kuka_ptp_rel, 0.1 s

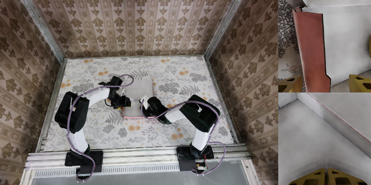R joints 43 104 33 32 0 -1, 300 -27 14, 57 52 -64, 68 -73 0, 0. L joints -27 105 65 -39 23 -26, 290 82 45, -3 -43 -90, -6 -90 43, 44. Camera -146 25 935, 52 -3 -86, -5 -100 1

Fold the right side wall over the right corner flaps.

L: PTP_REL {A1 -1.78, A2 1.43, A3 2.60, A4 -2.75, A5 -3.32, A6 -1.54}
L: GRIP(44.5)
